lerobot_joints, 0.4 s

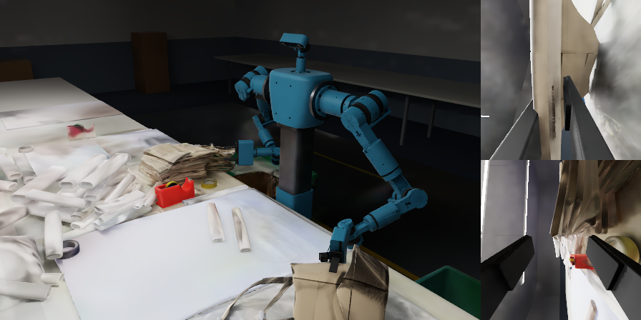R joints 61 -64 20 92 -101 -107 32, 135 -443 166, 88 -48 0, 0 0 -100, 60. L joints -67 -56 105 -99 77 57 -24, 477 718 176, 81 58 -5, -5 0 -100, 9. Camera 1339 1476 951, -53 -78 -34, -83 56 0
{"right_j1.pos": 61.2, "right_j2.pos": -64.4, "right_j3.pos": 20.4, "right_j4.pos": 91.7, "right_j5.pos": -101.3, "right_j6.pos": -107.4, "right_j7.pos": 31.6, "right_grip.pos": 83, "left_j1.pos": -66.9, "left_j2.pos": -56.1, "left_j3.pos": 105.1, "left_j4.pos": -98.9, "left_j5.pos": 77.3, "left_j6.pos": 56.6, "left_j7.pos": -23.8, "left_grip.pos": 13}

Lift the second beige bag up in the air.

{"right_j1.pos": 61.2, "right_j2.pos": -64.4, "right_j3.pos": 20.4, "right_j4.pos": 91.7, "right_j5.pos": -101.3, "right_j6.pos": -107.4, "right_j7.pos": 31.6, "right_grip.pos": 84, "left_j1.pos": -64.6, "left_j2.pos": -52.8, "left_j3.pos": 107.6, "left_j4.pos": -99.2, "left_j5.pos": 58.8, "left_j6.pos": 49.1, "left_j7.pos": -17.0, "left_grip.pos": 0}
